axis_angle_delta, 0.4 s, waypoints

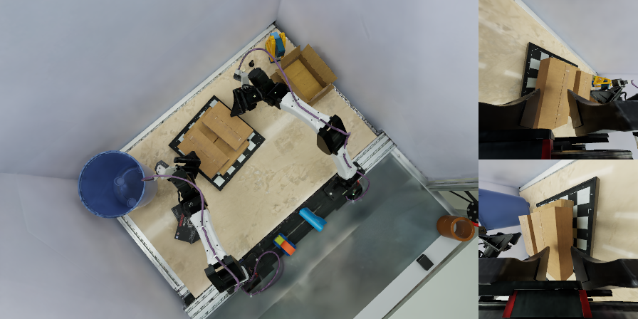R 537 -124 137, 44 66 -61, 4 -69 -72, 49. L 503 150 167, 77 -25 -59, 25 -72 64, 59. Camera 276 84 1353, 8 -7 -99, -66 -75 0

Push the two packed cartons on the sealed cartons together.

right position: 0.2 0.0 0.1; rotation: -0.68 -0.69 -0.24 1.0; gripper: 4.8
left position: -1.0 0.0 -2.7; rotation: 0.63 0.76 -0.14 2.9; gripper: 5.8
